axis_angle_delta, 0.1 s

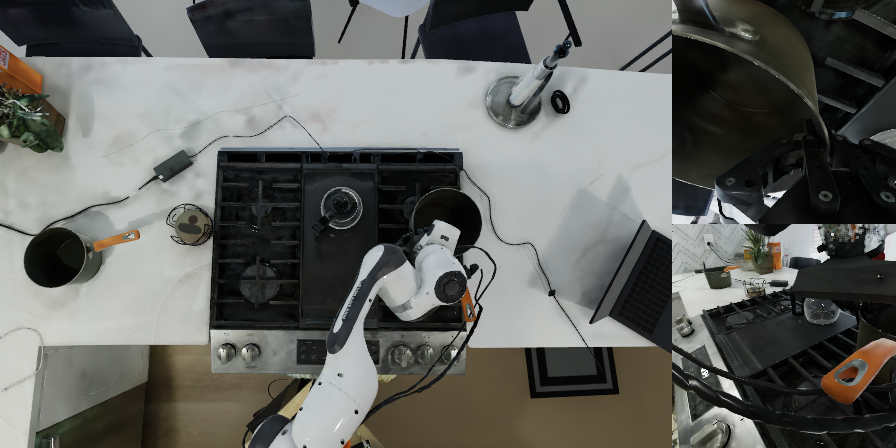R 721 301 149, 27 36 -89, -91 39 -13, 5. Camera 451 323 1271, 11 12 -99, 75 -66 0

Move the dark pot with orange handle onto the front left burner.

position: -0.1 0.0 2.1; rotation: -0.35 0.83 0.43 0.2; gripper: 0.0
